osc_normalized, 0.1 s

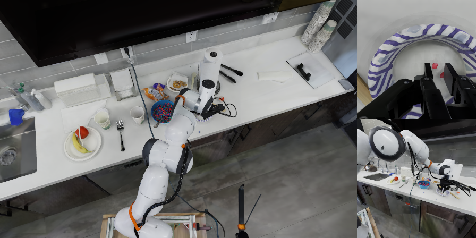R 682 -316 41, 4 -2 -100, -44 90 -3, 21. Camera -52 -147 1360, 47 -1 -88, -1 -100 0

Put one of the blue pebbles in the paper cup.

[-0.079, 0.014, 0.047, 0.004, 0.002, -0.100, 0.52]
